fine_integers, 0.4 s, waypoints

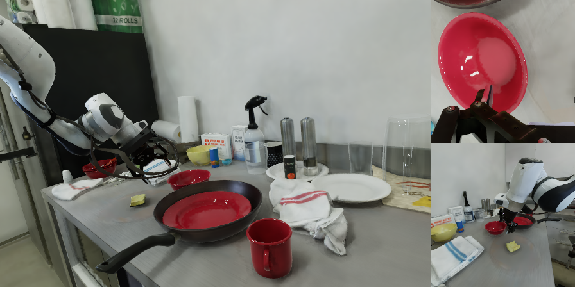R 661 170 89, 41 -22 -88, -78 41 -47, 85. Camera 205 -622 373, 67 71 -21, 70 -70 -14
66070,16959,8896,-14587,24291,-6039,8520

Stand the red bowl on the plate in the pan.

66394,17019,8996,-14579,24276,-6078,8495
